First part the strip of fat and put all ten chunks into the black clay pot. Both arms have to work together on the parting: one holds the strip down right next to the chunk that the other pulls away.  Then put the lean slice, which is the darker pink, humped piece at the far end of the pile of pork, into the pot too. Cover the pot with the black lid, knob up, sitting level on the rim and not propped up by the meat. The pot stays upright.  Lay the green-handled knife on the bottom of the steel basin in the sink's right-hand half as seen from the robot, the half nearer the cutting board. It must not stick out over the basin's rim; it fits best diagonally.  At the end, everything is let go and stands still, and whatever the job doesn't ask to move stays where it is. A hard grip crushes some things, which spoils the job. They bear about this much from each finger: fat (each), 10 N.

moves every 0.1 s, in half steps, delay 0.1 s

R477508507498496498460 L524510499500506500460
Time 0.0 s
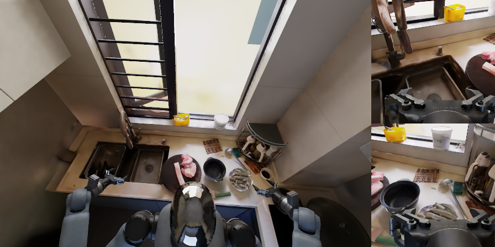C550 R620741334473560576595502532103e608712195 L398744352533560573591501458104e392710210

R451514512496494497460 L548520498500512500460
R431518516494490497460e521458504 L566526498500516498460e488462501
R428518519494490497470e527444505 L568526500500518500460e482452504
R427524515493490495482 L570532496498518500460
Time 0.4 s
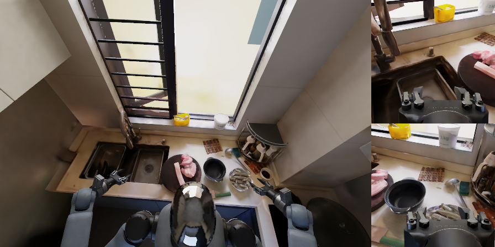C550 R611744337472562573594501535058e611708196 L407748352539559571587501451058e391707211

R425522515494488497491 L570530498500518498460
R425522515494488497500e537458524 L570530498500518498464
R427518517494490497500e542446529 L568528498500518500477e478474519
R425522513492490497500 L570526498500518500492e477472523
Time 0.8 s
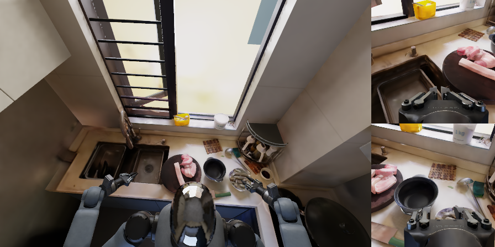C550 R598748341469566569591500541045e617701200 L420754352548559565580501440005e388704214

R427520515494488497500 L570530494500518498500
R427520515494488497500e546466549 L568528496500516498500
R427520517494490497500e549456557 L568528498500516500500
R425522513494490497500 L570526498500518500500
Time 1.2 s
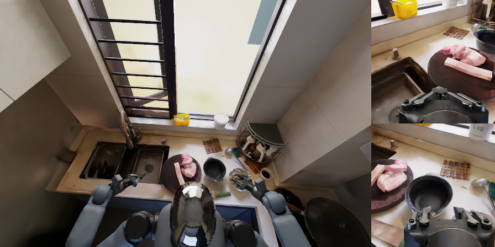C550 R584752344467570564589500547045e626696209 L434759351555559559573501431000e383701219

R427520513496492497500 L570526498500518498500
R427520511496492497500 L568526498500518498500
R425520511496492498500e544468583 L568528498500518500500
R427520511494490499500e543466594 L568528498500518500500
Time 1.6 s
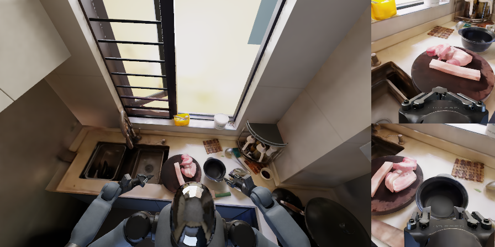C550 R571756348466572560586499550045e635692223 L447765351562558552564501423000e377700228

R427522509494490497500 L570526496500518498500
R431520510496490497500 L568526496500516498500
R426522505494490497500 L566528496500516500500
R428522507494490497500 L566528496502518500500
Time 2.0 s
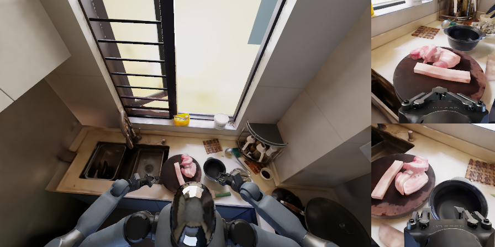C550 R557760351464575555583500555045e642688242 L461770351569558544554500416000e371699242

R426520505494490497500 L566526498502518498500
R430520504494490497500 L564528498500516500500
R430520504494490497500 L564530498498516500500
R432522502493490495500 L564528496498518500500
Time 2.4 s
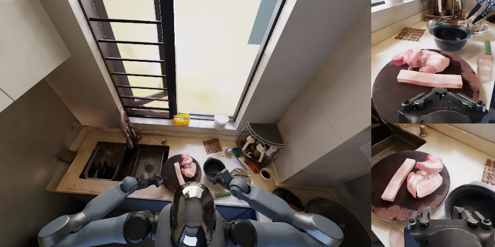C550 R543763352462578549580500560045e644688266 L475776351574557536543501410000e367694261

R430522500493488495500 L562530497500518500500
R429520496491498495500 L562530497500516500500
R431518496489508493500 L562534495498516500500
R430518488487512491500e433476651 L560530495500516500500
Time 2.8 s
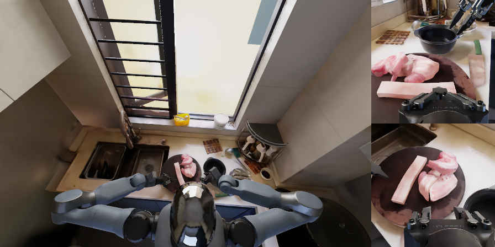C550 R529768351465583543578501562045e639688291 L489781350578557527532501405000e368688287

R432516486487514491500e417470649 L554530498500516500500
R437516481489512491500 L530516500500508500500
R435516478491512493500 L506506503
R435520478491512495500
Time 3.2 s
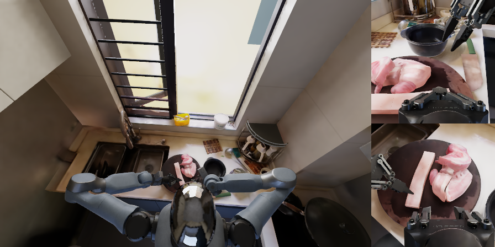C550 R516772348474589538585502553045e624685319 L497785350580556520524501403000e373685305

R435524478491510495500
R460516489494506497500
R469518494496506497500e444490539
R471524495496508497500e438486540
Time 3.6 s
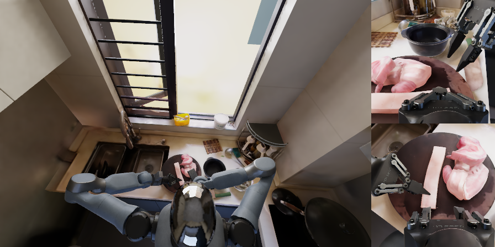C550 R505775344479591535588502547045e608688334 L497785350580556520524501403000e373685305

R469526494495506495500
R484518500496506497500
R486518500496504498500
R488518501498504498500e469482514
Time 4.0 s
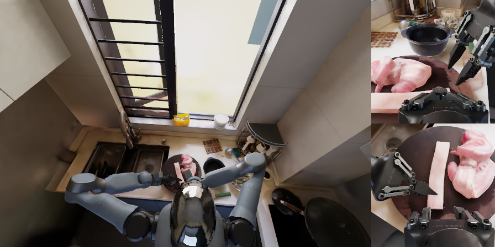C550 R501780343483593533590501544045e598687340 L497785350580556521524501403000e373685305

R488518499498504498500e468476516
R492512503
R494512501498502498500
R494510499
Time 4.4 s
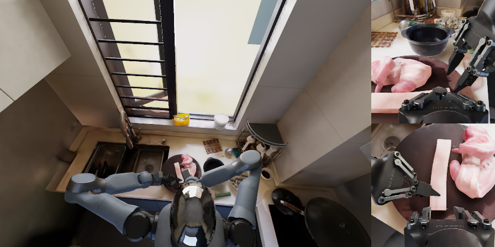C550 R499783343485594532591500542045e593685342 L497785350580557521524501403000e373685305

R494510501498502500500
R494510501e485490506
R494512499498504498500e481488508
R498506500
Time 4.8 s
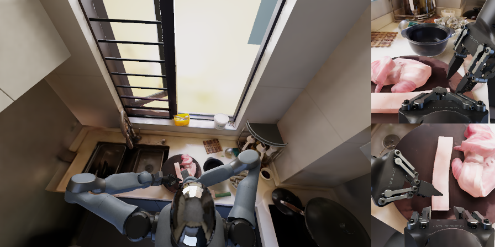C550 R498785343486594531591501540045e591685343 L497785350580557521524501403000e373685305

hold
hold
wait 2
R498512502 L500510500500500500507
R496522502 L500518500
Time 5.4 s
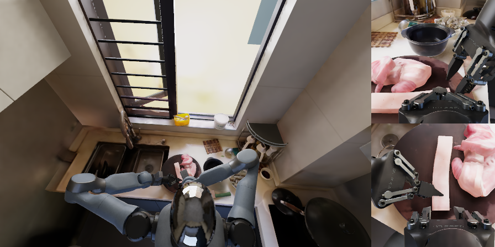C550 R497785343487594531592500540045e589684344 L497785350580556521524501403000e373685305

R496524502 L498520500
R498512500 L498512500
R496510502 L498510500
R496510502 L498510500
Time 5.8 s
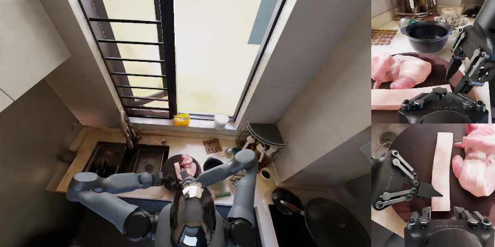C550 R497789344487594531592500539045e588686344 L497788350580557521524501403000e374686307

R496512500 L498510500
R496512500 L498510500
R496512500500498502500 L500510500
R498510500 L498510500
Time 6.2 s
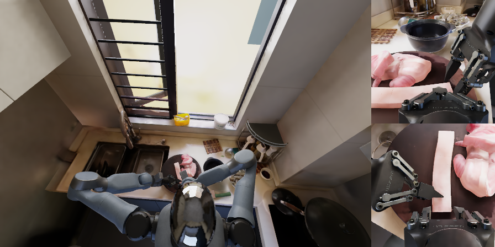C550 R497791344487594531592500540045e588688345 L497790350580556521524501403000e374687307

R500508500 L498508500
R500504502500500500495 L500506500
R498502502500500500495
R498500500500500500494
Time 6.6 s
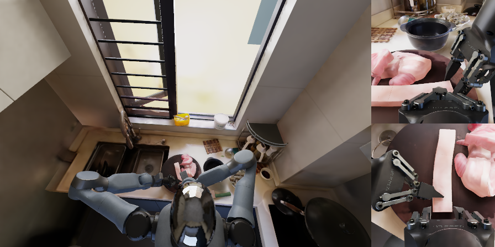C550 R497792344486594531592500540043e588688345 L497791350580556521524501403000e374687308

R498500500500500500494
R498500498500498500494
R498500498500498500494
R500500498500500500494
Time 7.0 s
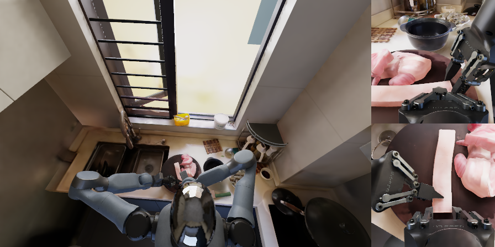C550 R497792344486594531592500540035e588688345 L497791350580556521524501403000e374687308

R500500500500500500494
hold
hold
hold
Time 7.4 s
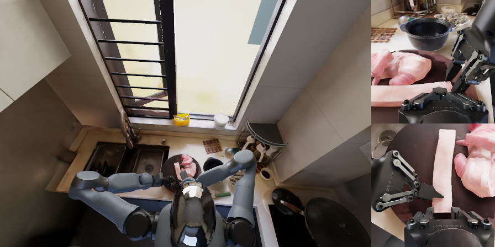C550 R496792344486594531592500540031e588688345 L497791350580556521524501403000e375687309

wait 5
R504498485
R509494473 L500502500
R509480473
R506472483
R501468494
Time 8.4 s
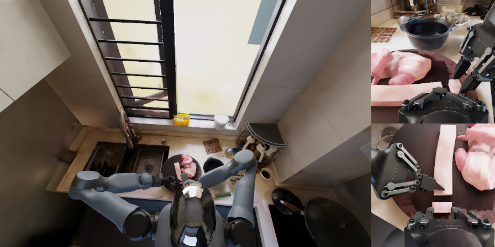C550 R498790340487594530591500541031e588688345 L497791350580556521524501403000e375687309

R502480496
R502482500
R504482500e502478498
R502482502e502476498
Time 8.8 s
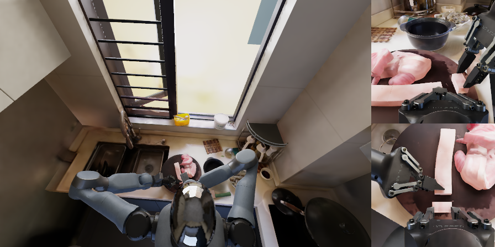C550 R498786339486594530591500541031e589685344 L497791350580556521524501403000e375687309

R500486502
R500490500
R500488500
R502488498
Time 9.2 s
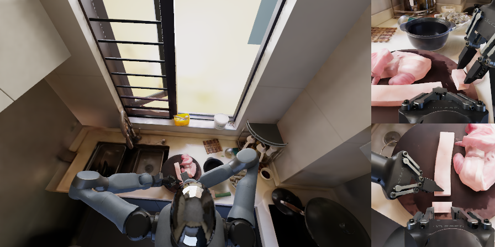C550 R498784339486594530591500540031e589682344 L497791350580556521524501403000e375687309

R502488500
R502494500
R502496502
hold
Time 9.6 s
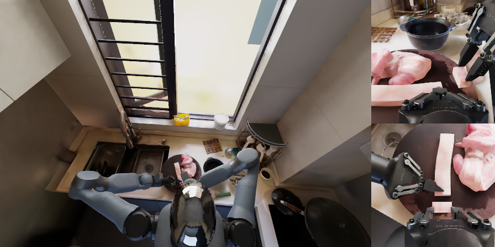C550 R498782339486594530591500540031e590681343 L497791350580556521524501403000e374687308

hold
R519482508498506502500 L498486502
R536466514498514502500 L497474504500502500500
R548472531500516502500 L497476508
R553486538500514502500 L499486512
R562498543498514502500 L497494512
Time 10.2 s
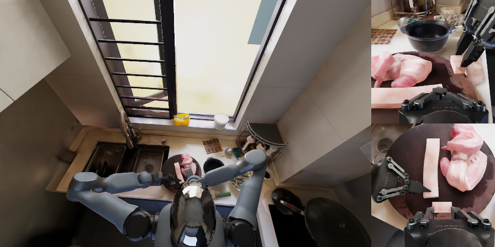C550 R505777343487594531594502533031e598678339 L496788350580557520523501403000e374686306

R562500545498514502500 L496496515
R562500547500514502500 L496496515
R560500547500514502500 L498494514500502500500
R562500545498516500500 L497496512
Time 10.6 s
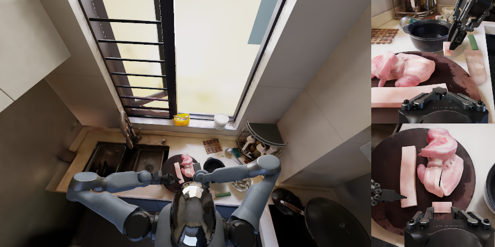C550 R517777351489594531597504524031e611677330 L495788352580557519523500403000e374686307

R562500547498516500500 L498500514
R560500547500514502500 L499504508
R562500547500514502500 L500504504
R562500547498516502500
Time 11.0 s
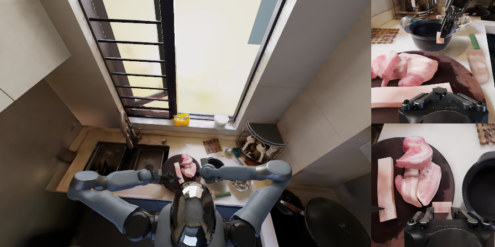C550 R529777360491595531599505515031e620677322 L495789354580557519523501403000e374686308

R562500547498516502500e536514461
R562500547498516502500e532518464 L502498502
R560500547500516502500 L502498502
R560502549500516502500
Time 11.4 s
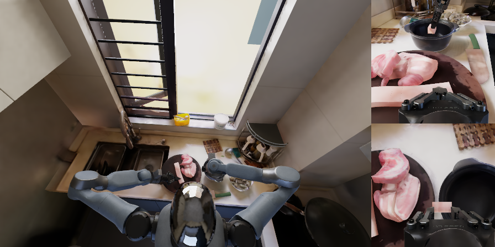C550 R541777369492595531600506505031e627679315 L495789354580557519523500403000e374686308

R560506547498514502500
R556522544498514502500
R551538540500514500500
R535558526500508500500
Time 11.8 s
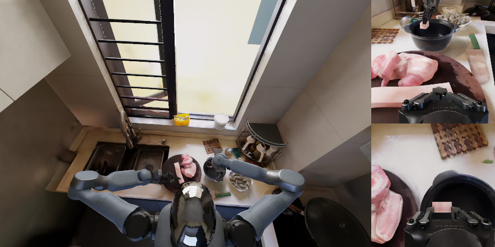C550 R551779378494595531600508495031e630680311 L495789354580557519523501403000e374686308

R520568520
R509572509
R503570508
R500544504498502500513
